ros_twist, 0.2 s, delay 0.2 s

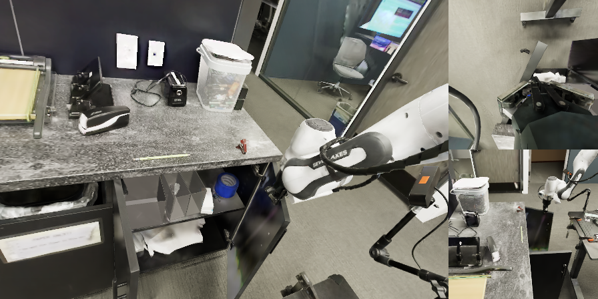R 602 -163 -46, 9 -11 -99, -2 99 -11, 1. Camera 187 360 551, 69 -43 -59, -35 -90 25

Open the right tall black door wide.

twist: {linear: {x: -0.014, y: -0.058, z: -0.002}, angular: {x: -0.03, y: 0.02, z: 0.00}}
gripper: {position: 0.002}
